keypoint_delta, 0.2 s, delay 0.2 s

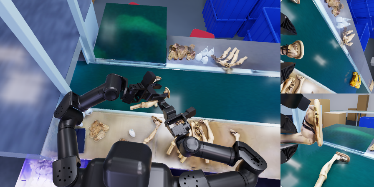R 127 935 454, -37 36 86, 19 93 -31, 21. L 142 872 483, 76 54 36, 49 -12 -86, 55. Camera 1158, 1 88 47, 100 -2 0

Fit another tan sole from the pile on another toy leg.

R501497475520580470518535475 L475491482486526496502484513
